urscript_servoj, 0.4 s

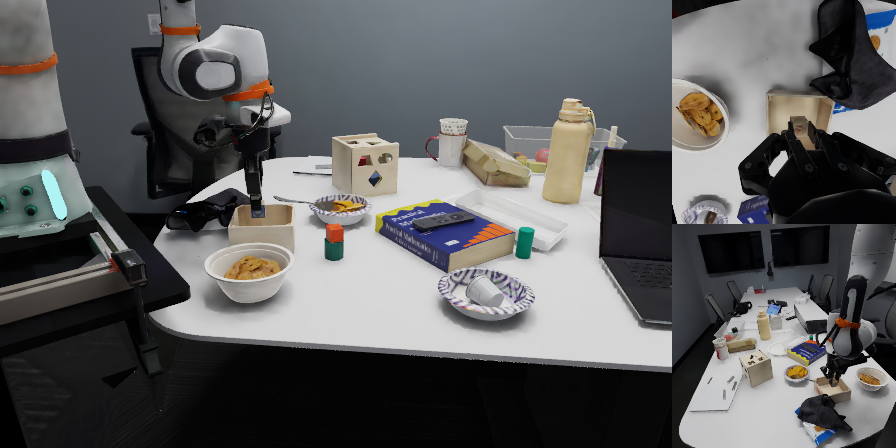R joints -2 21 -1 -157 1 180 26, 376 -18 92, 2 0 -100, 50 87 1, 30. Camera -61 -921 449, 54 75 -38, 82 -58 0
servoj([-0.0345, 0.3697, -0.0093, -2.7447, 0.0101, 3.1465, 0.4453])
rq_move(169)

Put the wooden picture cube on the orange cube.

servoj([-0.0233, 0.3102, -0.0220, -2.7825, 0.0042, 3.1043, 0.4413])
rq_move(255)
